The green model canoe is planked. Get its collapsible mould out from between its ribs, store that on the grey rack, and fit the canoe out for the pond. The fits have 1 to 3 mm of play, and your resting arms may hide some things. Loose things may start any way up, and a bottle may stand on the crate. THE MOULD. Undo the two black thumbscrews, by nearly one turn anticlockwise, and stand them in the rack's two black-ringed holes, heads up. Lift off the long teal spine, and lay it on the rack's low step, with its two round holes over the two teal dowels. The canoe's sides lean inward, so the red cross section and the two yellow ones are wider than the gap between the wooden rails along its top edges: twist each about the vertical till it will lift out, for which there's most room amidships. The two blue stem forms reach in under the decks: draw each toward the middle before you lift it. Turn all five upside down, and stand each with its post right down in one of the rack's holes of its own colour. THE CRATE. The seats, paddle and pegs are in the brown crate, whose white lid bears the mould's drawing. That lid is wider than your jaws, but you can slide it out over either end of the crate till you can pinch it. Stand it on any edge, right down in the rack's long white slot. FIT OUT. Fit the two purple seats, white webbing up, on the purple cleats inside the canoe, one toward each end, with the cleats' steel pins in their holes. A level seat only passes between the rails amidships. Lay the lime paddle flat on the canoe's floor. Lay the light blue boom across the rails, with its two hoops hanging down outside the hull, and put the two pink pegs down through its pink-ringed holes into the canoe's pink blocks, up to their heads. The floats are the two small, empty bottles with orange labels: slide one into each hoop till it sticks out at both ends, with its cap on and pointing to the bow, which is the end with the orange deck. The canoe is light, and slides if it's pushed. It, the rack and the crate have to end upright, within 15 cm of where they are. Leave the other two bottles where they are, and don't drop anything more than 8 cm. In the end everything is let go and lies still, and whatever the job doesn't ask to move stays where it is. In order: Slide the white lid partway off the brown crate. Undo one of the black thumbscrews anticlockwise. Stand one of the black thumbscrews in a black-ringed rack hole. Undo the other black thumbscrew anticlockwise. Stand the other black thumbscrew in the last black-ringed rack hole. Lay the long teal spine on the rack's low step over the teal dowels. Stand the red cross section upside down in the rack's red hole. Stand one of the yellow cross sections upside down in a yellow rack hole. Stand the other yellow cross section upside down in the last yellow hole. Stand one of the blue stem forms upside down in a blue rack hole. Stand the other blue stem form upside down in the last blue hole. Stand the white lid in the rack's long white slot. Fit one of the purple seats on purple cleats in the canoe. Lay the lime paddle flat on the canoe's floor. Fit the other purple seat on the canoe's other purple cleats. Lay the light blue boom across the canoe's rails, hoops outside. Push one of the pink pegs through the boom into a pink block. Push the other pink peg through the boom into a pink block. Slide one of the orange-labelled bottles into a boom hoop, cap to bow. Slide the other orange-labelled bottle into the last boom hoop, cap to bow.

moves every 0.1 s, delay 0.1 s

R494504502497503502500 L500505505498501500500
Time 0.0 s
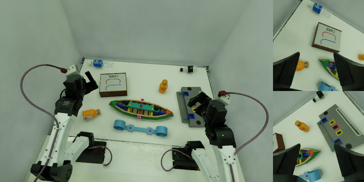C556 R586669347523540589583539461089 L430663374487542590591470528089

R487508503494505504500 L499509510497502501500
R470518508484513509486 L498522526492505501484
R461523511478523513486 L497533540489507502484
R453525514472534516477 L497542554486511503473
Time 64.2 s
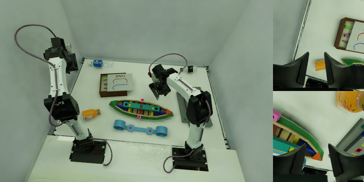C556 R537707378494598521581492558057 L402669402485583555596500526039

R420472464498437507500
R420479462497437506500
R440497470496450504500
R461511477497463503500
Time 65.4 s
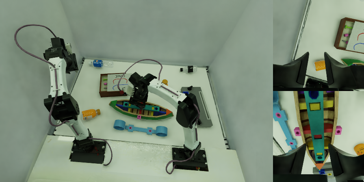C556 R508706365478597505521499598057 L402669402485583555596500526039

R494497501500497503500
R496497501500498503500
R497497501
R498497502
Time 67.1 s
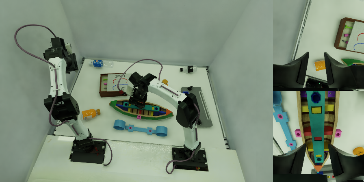C556 R507706365474597505518500598057 L402669402485583555596500526039

R503517499501497499500
R503518499
R502516499
R501514500
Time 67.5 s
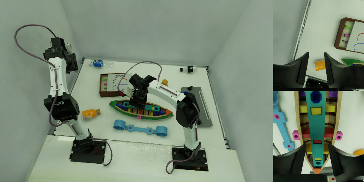C556 R507711365475597504516500599057 L402669402485583555596500526039

R501513500
R501509500
R502506499
R503504498
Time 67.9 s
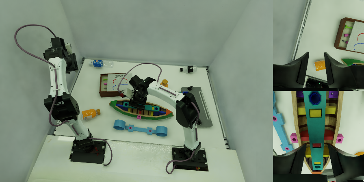C556 R507714366474596505516499599057 L402669402485583555596500526039

R504504497
R504503497
R504503497
R503502498
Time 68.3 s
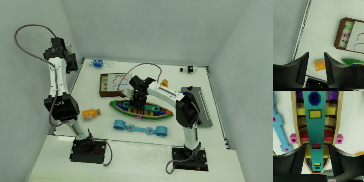C556 R507714366474597505516499599057 L402669402485583555596500526039

R502500499
hold
hold
hold
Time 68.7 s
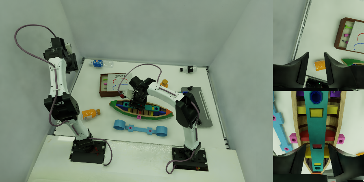C556 R507715365475597504515499599057 L402669402485583555596500526039

hold
hold
hold
hold
R500501499499500500460
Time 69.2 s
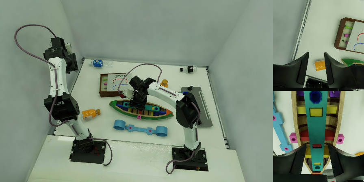C556 R507714365475597505515499599057 L402669402485583555596500526039

R500500499499500500460
R500500499499500500460
R500500499499500500465
R500501499499500500465
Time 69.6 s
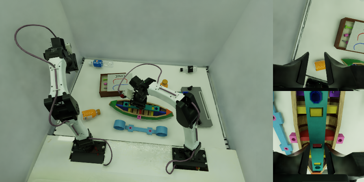C556 R507714365475597505515499599036 L402669402485583555596500526039

R500501499499500500465
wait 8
R500499500
R500498500
R500496500 L506502498500503501500
R499495501 L513504496500507501500
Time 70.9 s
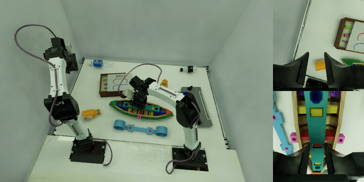C556 R508715365475597504515499599036 L402669402485583555596500526039

R499494501 L532510490499516502500
R498492501 L550513486499526502500
R498490502 L568516483499536503500
R497488502 L576517482500542503500
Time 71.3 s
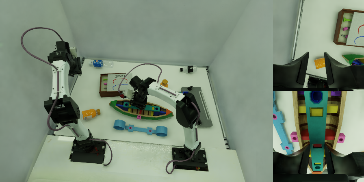C556 R508714365475597504515500599036 L413673397493584553600501510039

R497483502 L579520482500545503500
R498480502 L579522482499546502500
R501467502501501501490 L579523482499546502500
R504458502501502501490 L579523480498545502500
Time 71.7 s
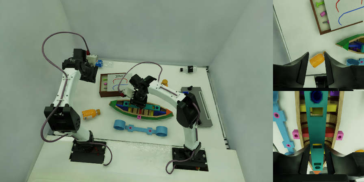C556 R508710365475597504515500599036 L434679391511585551596504472039

R527455505501514500490 L580524478498545502500
R551458508500526500490 L580523477498545502500
R573466509499537499490 L579524476498545502500
R584471510499544499490 L578525476497545502500
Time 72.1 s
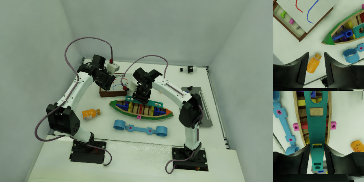C556 R518697368474596508531500595036 L461686382531587538571506430039

R585484509499546498490 L578529476496545502500
R582495510499546498490 L578533475495545503500
R580507511498546498490 L578531474495545502500
R579513513499546498490 L579527474496545501500
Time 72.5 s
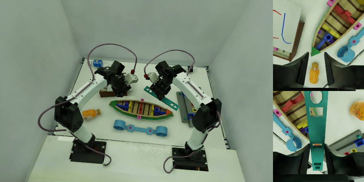C556 R542692370480597516565501576036 L481693375539590521539504408039

R576520516501545498490 L581521476497545500500
R574524519503545498490 L582518476497545499500
R571530520504543498490 L561523480497535499500
R570534522505542498490 L537529483497524500500
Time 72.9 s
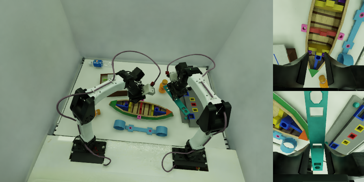C556 R567698372489598518592503539036 L505701368542591502498503400039

R556538521506534498490 L513527488496514500500
R543541520506527498490 L506522492497508499500
R523542518506516497490 L504518493496506500500
R511542516505509497490 L502516492496504500500
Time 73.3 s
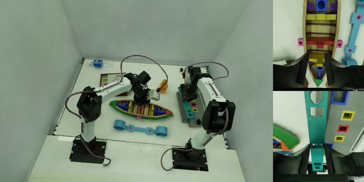C556 R586710374497598522600502505036 L510707367542591497485503401039

R504536514504505497490 L502512492496504500500
R503530513503504498490 L502511491496503500500
R503520512503503498490 L501510491495503500500
R503514510502503498490 L501509491495503501500
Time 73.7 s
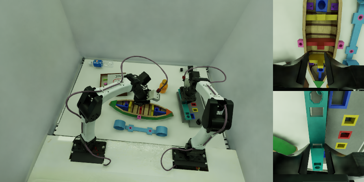C556 R586717375497597524600502504036 L511708367542591497484504401039

R503511507501503498490 L500508491496503501500
R503511505500503498490 L500507493496502501500
R503511504500503498490 L499505494497502501500
R503511504500503497490 L499502496
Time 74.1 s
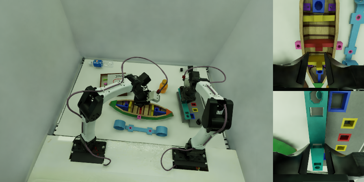C556 R586717377497597526600502503036 L511709365542590493482501402039

R502510503499503498490 L499501497
R502507501 L499500498
R501502501
hold
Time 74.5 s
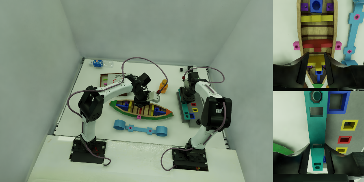C556 R587720377500597525600500500036 L511710365541591492481499402039

hold
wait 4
R499501499 L502504500501498501500
R499502499 L503509499502496502500
R499504499 L502513499502496502500
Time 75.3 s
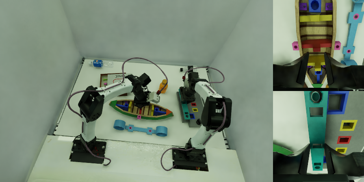C556 R587720377500597525600500500036 L511710364541591491481499402039

R499505500 L501517502502495502500
R499504501 L499519505502495502500
R499504502 L499519507502495501500
R499504502 L499518507503496501500
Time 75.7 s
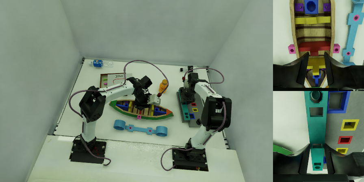C556 R587722377500597524600500500036 L512715362540591491481498402039

R499504502 L499516506503496500500
R499505501 L499511507503496500500
R499505501 L500507507502496500500
R499505501 L500503507502496500500
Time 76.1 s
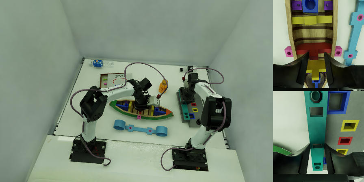C556 R587722377500597525600500500036 L512718362540591491481499402039

R499504501 L499503506502496500500
R499503501 L499502506502496500500
R499503500 L499502506502497500500
R499503500 L498502505502497501500
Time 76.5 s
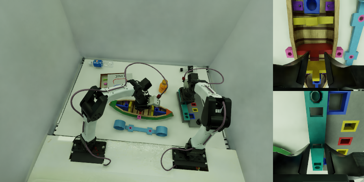C556 R587722377500597525600500500036 L512718363540591492482499402039

R499503500 L498501503
R499503500 L497501502
L498500501
hold
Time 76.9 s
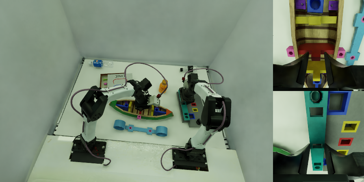C556 R587723377500597525600500500036 L511719364539592494485501401039

hold
hold
R499500501 L500499500500500500460
R498501501 L500499500500500499460
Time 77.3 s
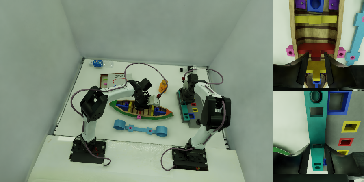C556 R587723377500597525600500500036 L511719364539592495485501401032

R498502501 L500499500500500499474
R499502501 L500499500500500500479
R500502500 L500499500500500500479
R500502500 L500499500500500499478
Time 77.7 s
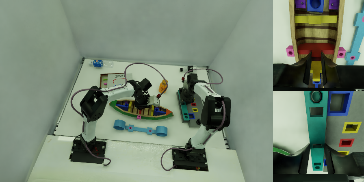C556 R586724377500597525600500500036 L511719364539592495485501401022

R500502500
R500503500
R500502500
hold
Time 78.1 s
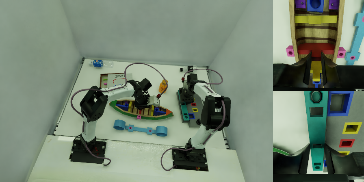C556 R586724377500597525600500500036 L511719364539592495485501401022

L500498500499496499490
L500498501499492498490
L500498501499485498490
L501498502499480498490
